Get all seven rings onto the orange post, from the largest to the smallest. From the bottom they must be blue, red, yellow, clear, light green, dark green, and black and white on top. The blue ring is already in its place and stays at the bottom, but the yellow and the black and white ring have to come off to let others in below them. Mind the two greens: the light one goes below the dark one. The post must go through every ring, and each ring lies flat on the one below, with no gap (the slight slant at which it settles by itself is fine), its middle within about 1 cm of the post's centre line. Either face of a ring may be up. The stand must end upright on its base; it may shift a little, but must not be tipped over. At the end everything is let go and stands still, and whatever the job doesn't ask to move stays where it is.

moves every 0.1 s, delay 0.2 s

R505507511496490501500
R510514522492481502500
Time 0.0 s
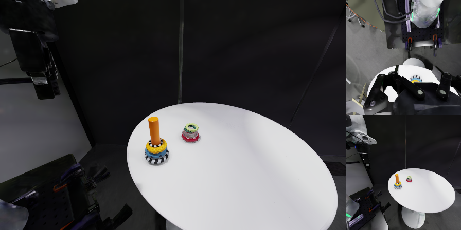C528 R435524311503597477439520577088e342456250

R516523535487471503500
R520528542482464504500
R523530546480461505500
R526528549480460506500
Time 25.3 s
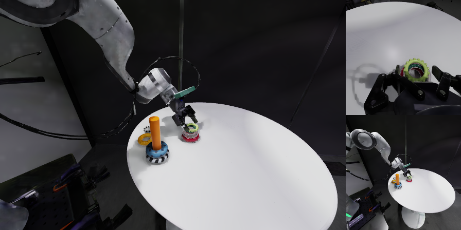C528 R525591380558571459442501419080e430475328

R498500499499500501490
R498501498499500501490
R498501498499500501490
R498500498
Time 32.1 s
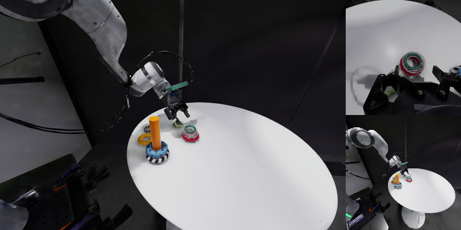C528 R515586387556572458441499419088e426472329

R502497500
hold
hold
hold
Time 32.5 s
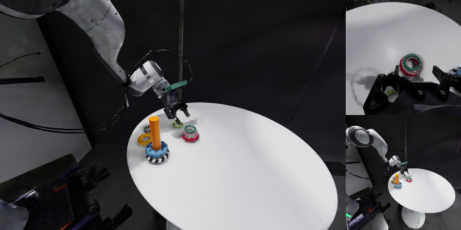C528 R515584386557571458442499419088e425471329

hold
R507508496
R514515490
R519521487
R521527486
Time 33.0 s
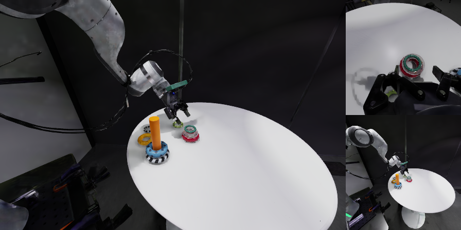C528 R516584385558570458442499419088e425471329

R517527490
R514526493
R509518499
R507512502
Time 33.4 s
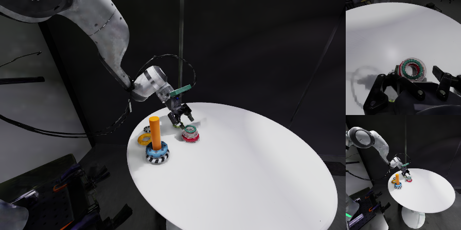C528 R521590381558570458442499419088e427473329

R506507505
R506506505
R506506505
R506506505
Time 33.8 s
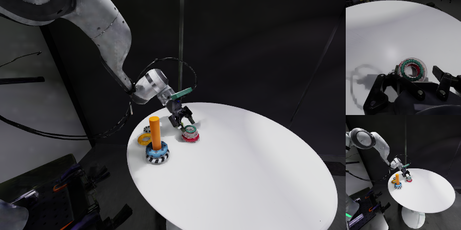C528 R521592380558570458442499419088e428474329

R505506504
R504505503
R502504502
R501502502
hold
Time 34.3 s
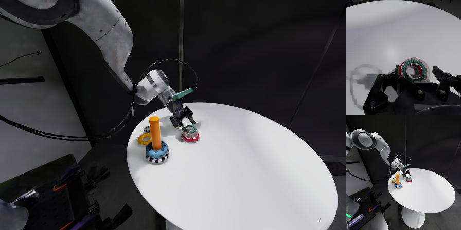C528 R523593380558570458442500419088e429476330

R499498500
R498498499
R498498498
R498498498
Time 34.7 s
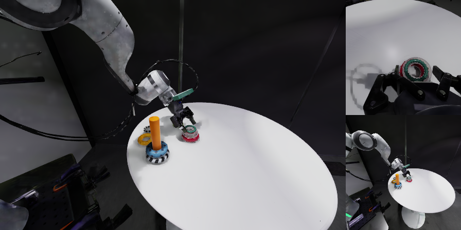C528 R523594381557571459441500419088e430476330

R499498498
R499498498
R499498498
R499498498
R499498498
R499498498
R499498499
R499498499
R499498499
R499498499
R499499499500500500464
R499499499500500500464
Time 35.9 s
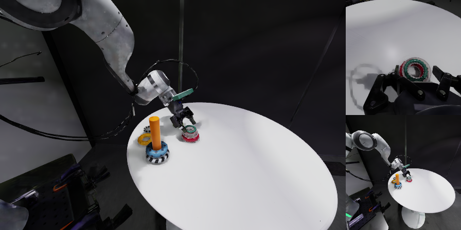C528 R523594381557571458441500419088e430476330

R499499499500500500466
R498500499500500500477
R498500499500499500488
R498500499500499500489
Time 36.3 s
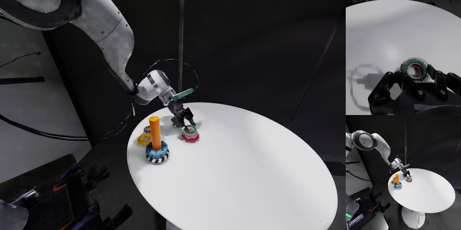C528 R523593381557571458441500419064e429476330

R499500499500500500489
R499500500501500500489
hold
hold
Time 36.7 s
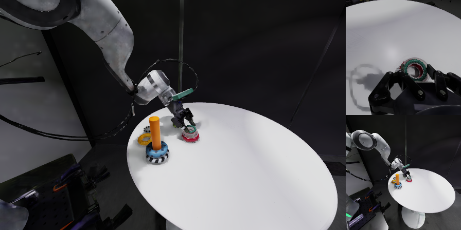C528 R523593381557570458441500419063e429476330

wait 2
R501501502
R501501502
R501501502
R501501501
R500487501
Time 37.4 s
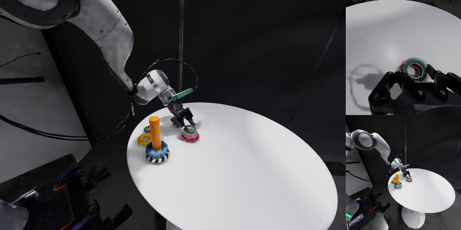C528 R522593381557571458442500419063e429475330

R500472500
R484468514
R467469526
R447487538498501502490
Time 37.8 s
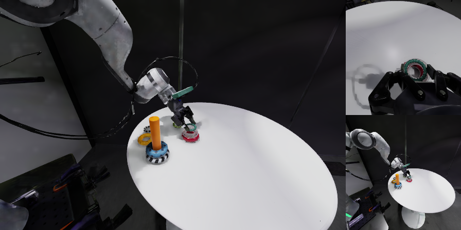C528 R523590382558571460442502419063e428474329

R436503546497501502490
R433515548497502502490
R437520548497503501490
R446524545497504501490
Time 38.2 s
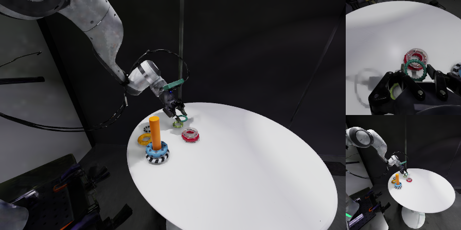C528 R509584394559571462444502417063e423472331

R455526543498504501490
R467532535498504501490
R475538528498505501490
R486541518498505501490
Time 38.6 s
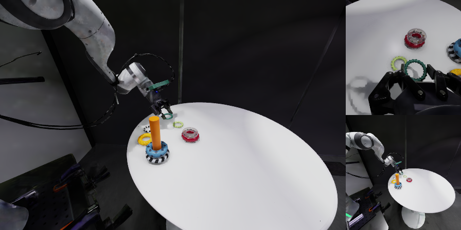C528 R491589407560571462445502416063e418476339

R493542512498505501490
R498536507498505501490
R501530505498504500490
R502519505499504500490
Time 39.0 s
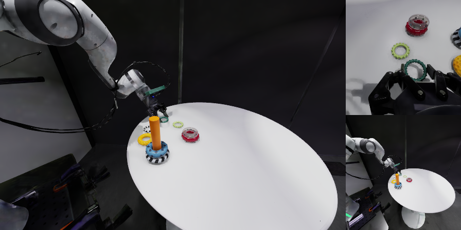C528 R485599412559571462444501417063e417483344

R502511505499503500490
R502506505499503500490
R501505504499503500490
R501506503499503500490
